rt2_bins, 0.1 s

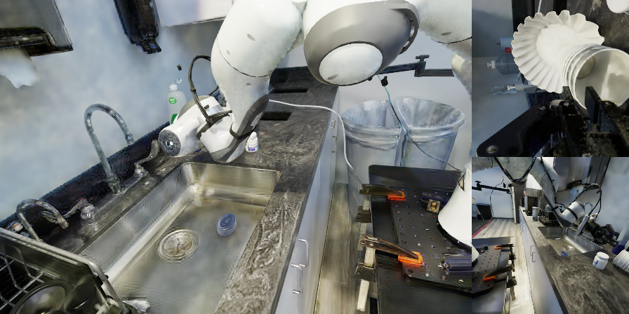R 689 -235 249, 7 -96 -26, -2 25 -97, 21. Camera 275 538 569, 39 -80 -46, -92 -37 -14

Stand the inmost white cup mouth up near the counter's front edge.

0 129 125 128 128 128 128 181
